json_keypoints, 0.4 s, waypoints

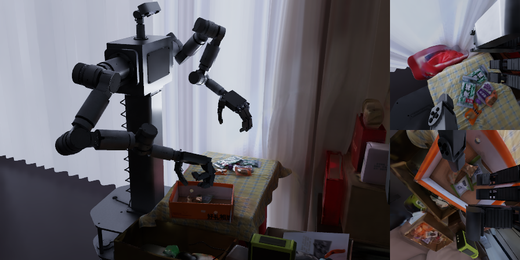R 383 -324 110, 2 -23 -97, -97 -24 4, 37, tips -59 -67 136, -67 -111 133, -43 -129 132, -6 -90 64. L 387 230 195, -31 3 -95, 95 11 -30, 99, tips -59 60 142, -82 170 130, -61 197 128, -11 105 32. Camera 907 -1738 897, -32 88 -34, 94 35 0
{"right": {"points": [380.8, -296.2, 227.0, 410.6, -317.3, 109.1, 355.0, -331.3, 111.5], "thumb": [-59.0, -66.9, 136.1], "index": [-67.1, -111.1, 133.2], "middle": [-43.5, -129.4, 132.4], "ring": [-5.6, -89.9, 63.5]}, "left": {"points": [423.7, 226.3, 309.4, 443.2, 236.5, 177.3, 330.4, 223.0, 213.3], "thumb": [-59.1, 59.9, 142.5], "index": [-81.6, 170.0, 130.3], "middle": [-60.6, 197.4, 127.5], "ring": [-11.2, 105.1, 32.5]}}

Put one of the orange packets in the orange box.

{"right": {"points": [399.8, -222.3, 242.7, 441.1, -240.3, 124.6, 363.1, -256.8, 126.7], "thumb": [-58.9, -58.8, 141.4], "index": [-72.8, -122.2, 139.5], "middle": [-49.3, -141.4, 138.3], "ring": [-5.6, -90.0, 63.9]}, "left": {"points": [423.3, 224.5, 309.2, 443.1, 233.9, 176.9, 329.8, 220.7, 213.2], "thumb": [-59.0, 60.8, 142.1], "index": [-81.3, 169.5, 130.4], "middle": [-60.5, 197.2, 127.5], "ring": [-11.3, 105.1, 32.2]}}
